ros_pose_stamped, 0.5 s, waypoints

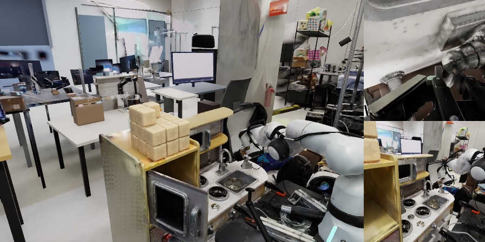R 796 -271 48, 72 39 -58, -18 90 39, 21. Camera -146 862 863, 73 -60 -33, -63 -78 0
pose: {position: {x: 0.7956, y: -0.2712, z: 0.0485}, orientation: {x: 0.001, y: 0.887, z: 0.219, w: 0.406}}
gripper: {position: 0.0210}

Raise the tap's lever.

pose: {position: {x: 0.7827, y: -0.2733, z: 0.0657}, orientation: {x: -0.084, y: 0.854, z: 0.199, w: 0.473}}
gripper: {position: 0.0000}
